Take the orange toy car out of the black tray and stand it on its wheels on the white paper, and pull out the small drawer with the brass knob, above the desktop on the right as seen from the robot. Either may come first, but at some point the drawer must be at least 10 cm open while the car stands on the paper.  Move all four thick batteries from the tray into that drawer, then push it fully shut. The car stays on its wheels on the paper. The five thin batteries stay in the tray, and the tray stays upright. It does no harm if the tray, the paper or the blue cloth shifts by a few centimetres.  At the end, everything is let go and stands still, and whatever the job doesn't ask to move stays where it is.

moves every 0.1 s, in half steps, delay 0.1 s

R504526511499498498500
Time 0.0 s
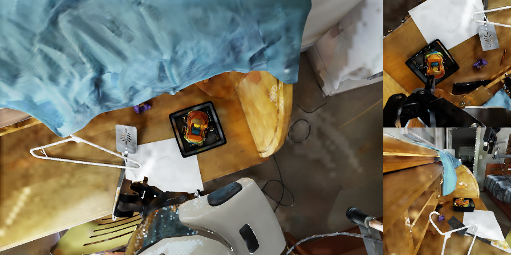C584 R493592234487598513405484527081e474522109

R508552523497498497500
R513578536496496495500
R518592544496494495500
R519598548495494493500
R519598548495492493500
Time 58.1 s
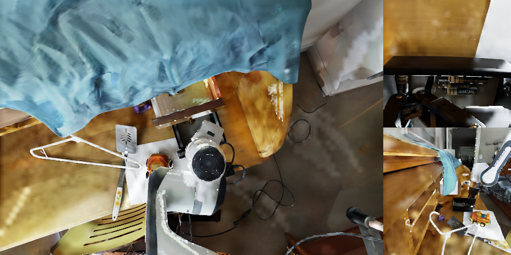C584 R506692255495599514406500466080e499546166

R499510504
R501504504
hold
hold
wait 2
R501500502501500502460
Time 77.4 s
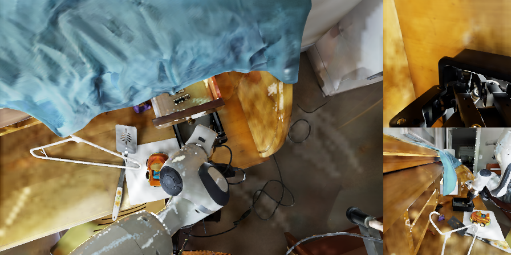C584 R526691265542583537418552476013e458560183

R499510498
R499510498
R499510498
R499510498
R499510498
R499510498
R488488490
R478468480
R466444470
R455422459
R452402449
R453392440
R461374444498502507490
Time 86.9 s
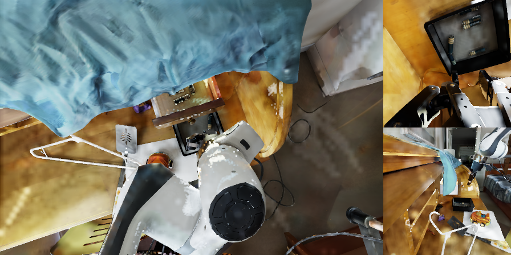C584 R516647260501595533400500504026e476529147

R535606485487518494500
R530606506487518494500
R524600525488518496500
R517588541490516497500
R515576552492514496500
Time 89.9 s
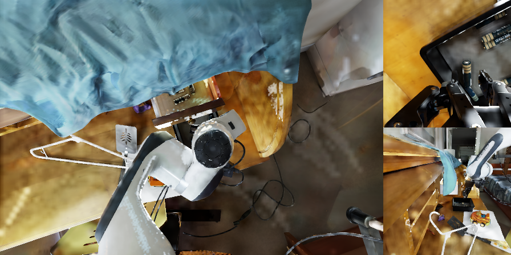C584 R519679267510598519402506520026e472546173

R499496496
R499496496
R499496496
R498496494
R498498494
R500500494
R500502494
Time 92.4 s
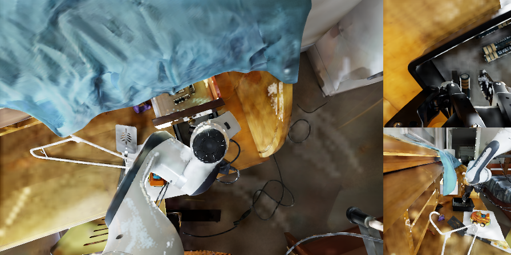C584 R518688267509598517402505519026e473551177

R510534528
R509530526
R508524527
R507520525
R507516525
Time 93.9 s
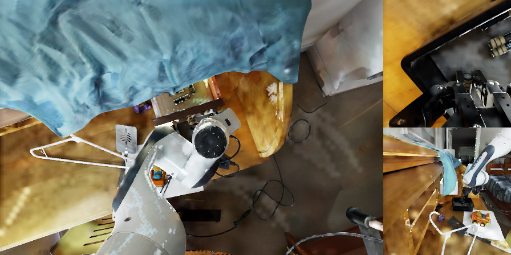C584 R519692272509598520402505520013e474555180

R498506494
R498506494
R498506494
R498506494
R498506494
R498506494
R498506494
R498506494
R498506494
R498506494
R498506494
R498506494
R496480489
R495456485
R492428477
R488402472
R488378455500498500490
R486366437501496502490
R484354414501492504490
R483386417499494504490
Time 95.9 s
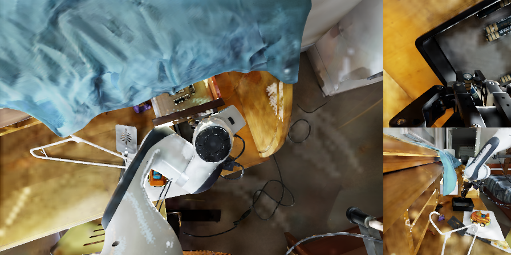C584 R520679271510597522402506518013e473548174

R481380407502490506490
R473370414504486505490
R469352420506482504490
R459336432506480506490
R460374442505484507490
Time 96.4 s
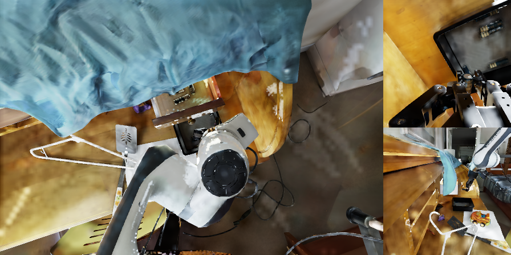C584 R521658264509596527401506511013e475535158

R457376445505484509490
R451388471507478508490
R444388497511472507490
R439414524513468508490
R438440546515468507490
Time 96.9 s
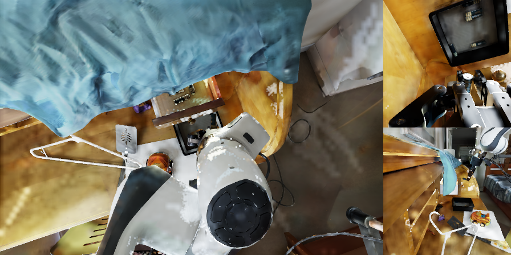C584 R516636264502594535400503499013e476527143

R441464560513468508490
R445482571513470506490
R450492580513470506490
R453498587512470504490
R467500563508478504490
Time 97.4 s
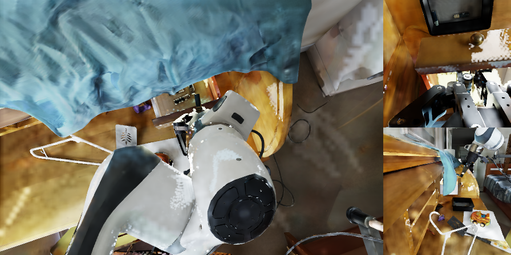C584 R506629277491589545402500480013e475528145

R475518560505484502490
R476534557505486502490
R480530545503488503490
R484542540503492503490
R491544533
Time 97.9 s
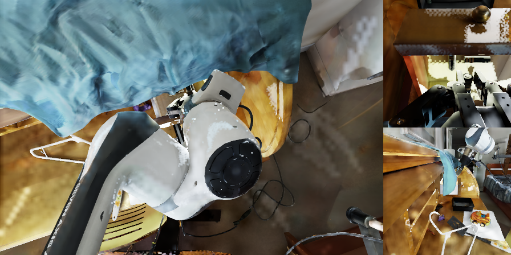C584 R500634287486587547405500470013e474533156

R493544528
R497532522
R497524520
R497516516
R497510514
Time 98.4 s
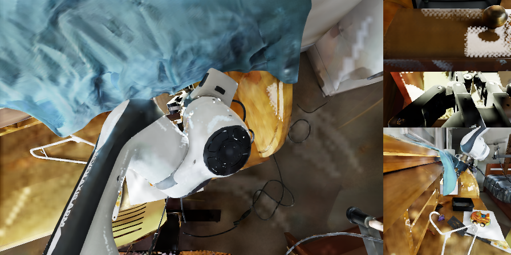C584 R499644291484587547405500469013e473537163

R496506512
R498504511
R498504511
R498504511
R497504510
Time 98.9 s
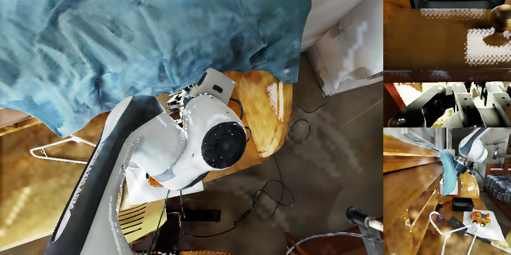C584 R499648293484587547405499469013e473539166

R498498507
R498492505
R499488503
R498488501
R498488501
R498488501
R498488501
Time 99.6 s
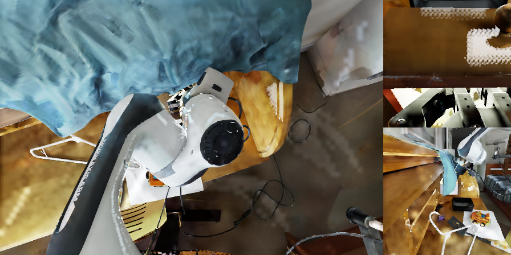C584 R499649294484587547405500469013e473541167

R498490501
R499492498
R499492496
R498494494
R498494494
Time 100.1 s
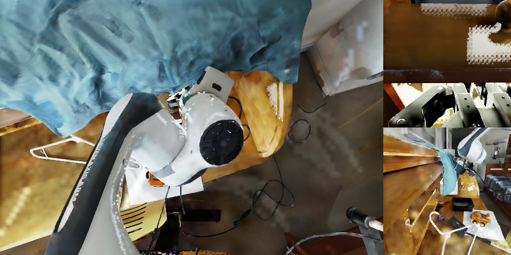C584 R499648295485586548405500469013e473541167

R498496494
R498498494
R498502494
R497502492
R497504492
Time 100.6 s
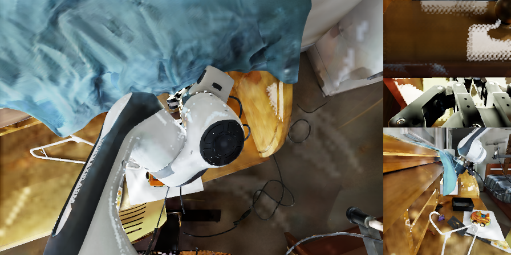C584 R499647295485586548405500469013e473540166

R500502494
R501502496
R501500497
hold
hold
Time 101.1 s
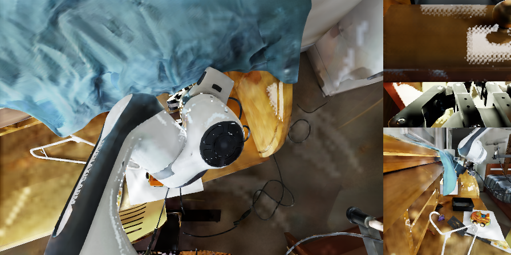C584 R499648294484586548405500469013e473540166

hold
R498500501497500499514
R500500500497500499512
R500500500497500499512
R500500500497500499511
R502472489
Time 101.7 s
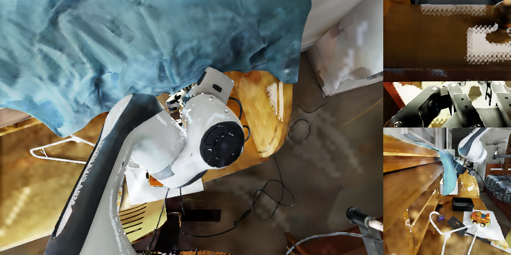C584 R499648294484586548405500469024e473540166

R506446476
R512416462
R515398446
R520414425501504504500
R522440407501504504500
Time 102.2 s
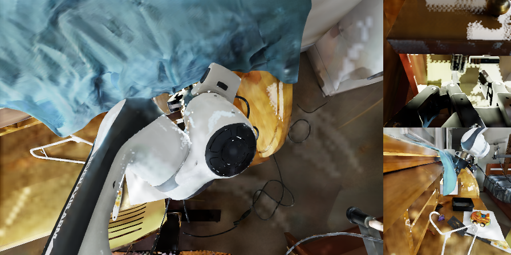C584 R501637291485586548405502468025e474535160

R522468403
R527490397501502502500
R531502397503500501500
R535508396506500500500
R529506422506500500500
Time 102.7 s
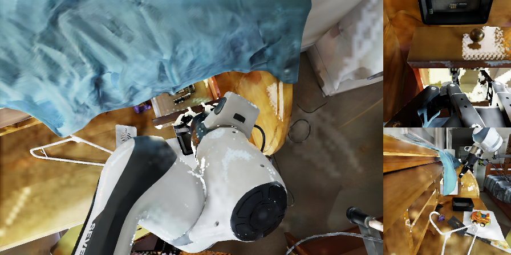C584 R505631275484586549405499469025e476528146

R530520430511500502475
R535532437516502503475
R540544439516502503478
R537560472518502502487
R528570507520502503500
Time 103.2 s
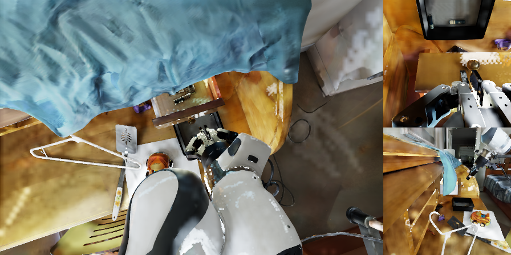C584 R510635263480581555405498469002e478526139

R522578539520502501500
R514574567515502499500
R507564591509502497500
R498544611506502498500
R492528620
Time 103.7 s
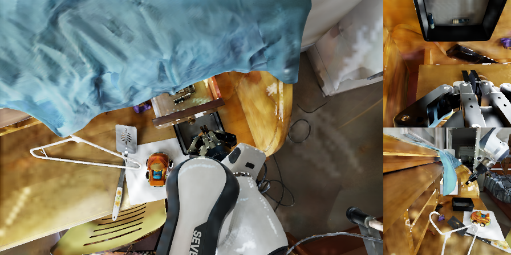C584 R510645267478575563405499469000e478529147

R490520620
R489516619
R488516619
R487516617
R494516596499506498500
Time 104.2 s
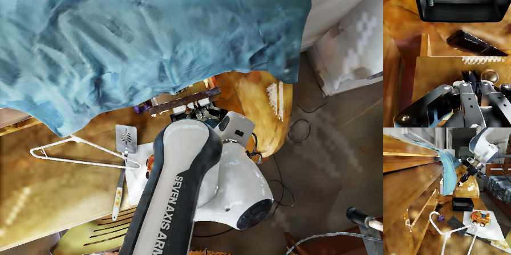C584 R505646283477574564406499467000e476534158

R497516586499506496500
R500516577499506496500
R500514572499506496500
R500514566499506496500
R504514554499506496500
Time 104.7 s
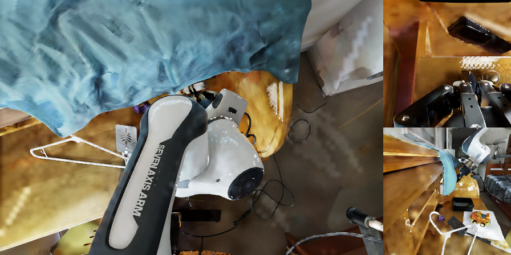C584 R502646294477574564406499467000e475539165

R507514549499506496500
R507514544499506496500
R507514544499506496500
R504514545499506498500
R504514545499506498500
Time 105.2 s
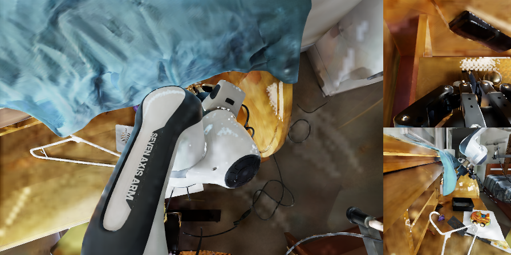C584 R501646298477574564406499467000e475541167

R503514544499506498500
R503514539499506496500
R506512534499506496500
R506512530499506496500
R508512527499506498500
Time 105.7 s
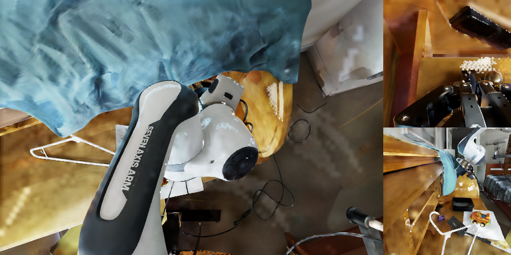C584 R501646301477574564406499467000e474543169

R509512524499506498500
R509512524499506498500
R508512523
R506510517
R503506509
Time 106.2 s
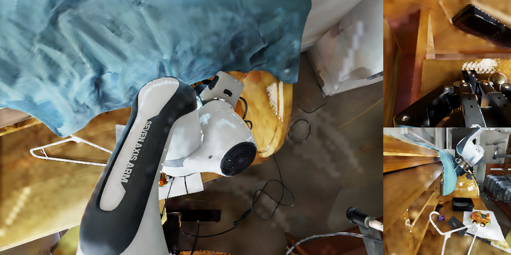C584 R501648303479574564405499469000e474544171

R500500500
R500500500
hold
hold
hold
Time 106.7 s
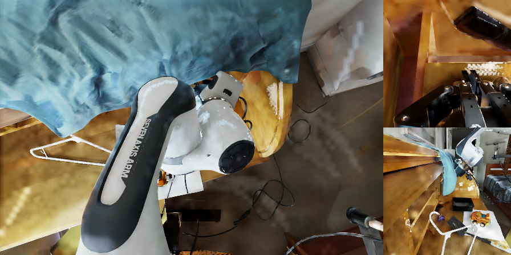C584 R502649303480574564405500470000e474545171

R497496499
R504496475501498502540
R512494451501498502540
R519488429501498502540
R523480411501498502540
R521472405501498502540
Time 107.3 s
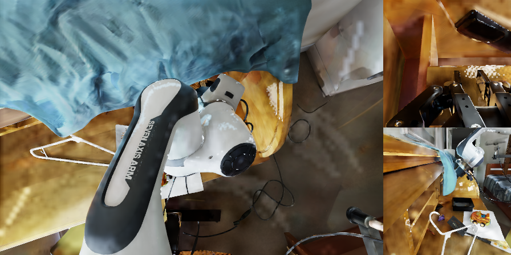C584 R504649301480575563405500470024e475544171

R516468409503496501540
R506472423503496501540
R503476431503496501535
R502482435501496502527
R504486439501496502518
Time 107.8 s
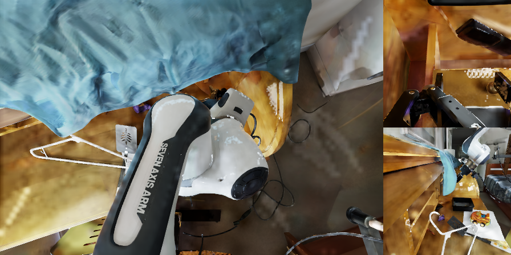C584 R507646293480575564404500471067e476539165

R504486441500496500510
R505486443
R503486444
R504486446
R503488448
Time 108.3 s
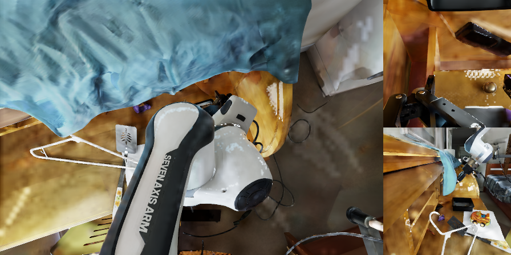C584 R508645289481575564404499471081e476537162

R502490453
R500494458
R501494461
R500496464
R499496468
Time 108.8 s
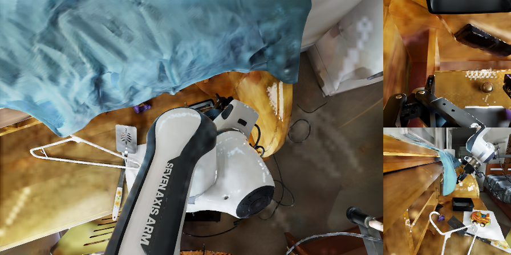C584 R508644286481575564404500471081e476535159

R498496475
R495496485
R494498496
R496500501
R499504504
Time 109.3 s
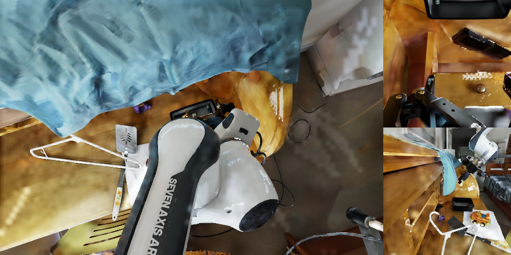C584 R508643282480575563405500469081e477533156

R502504506
R502504506
R502504506
R502504506
R503504508
R503504508
R503504508
R503502508
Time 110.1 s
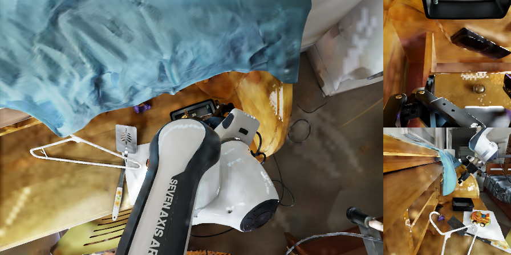C584 R508643282479575563405500469081e477533156

R503502508
R503500508
R502498506
R501498504
hold
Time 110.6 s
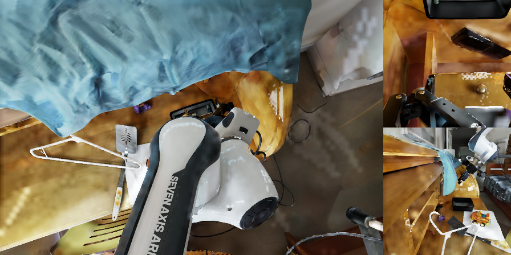C584 R508643283479575563405500469081e477534157

hold
hold
hold
hold
hold
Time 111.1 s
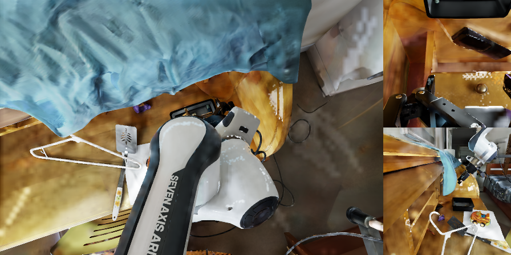C584 R508643283479574563405500469081e477534157

hold
hold
hold
hold
hold
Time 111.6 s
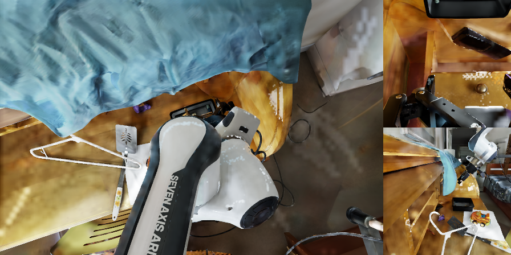C584 R508643283479574563405500469081e477534157

hold
hold
hold
hold
hold
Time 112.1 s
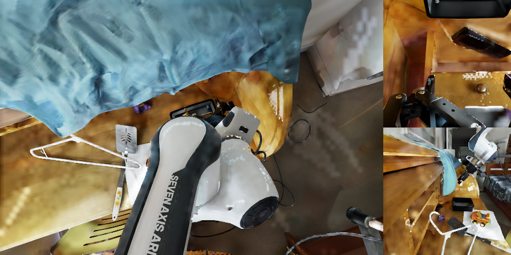C584 R508643283479574563405500469081e477534157

done
